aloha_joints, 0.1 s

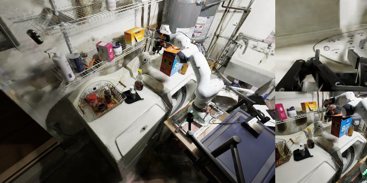R joints -4 50 -19 -56 25 107 -22, 773 -162 147, 11 13 -99, -1 99 13, 56. Camera -208 868 988, 53 -42 -74, -60 -80 2
[-0.072, 0.877, -0.333, -0.977, 0.437, 1.868, -0.384, 0.68]

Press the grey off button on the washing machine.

[-0.089, 0.920, -0.324, -0.933, 0.447, 1.874, -0.363, 0.68]
